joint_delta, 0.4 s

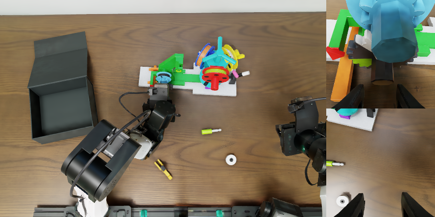R joints -16 51 50 -56 -16 -22, 233 -270 215, 57 11 -81, 19 -98 0, 36. L joints -36 111 36 39 -22 -21, 385 55 42, 84 -13 -53, -9 -99 9, 31. Camera 42 40 915, 33 2 -94, 0 -100 -2

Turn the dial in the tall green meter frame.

R500500500500500500501 L450515562432339640499
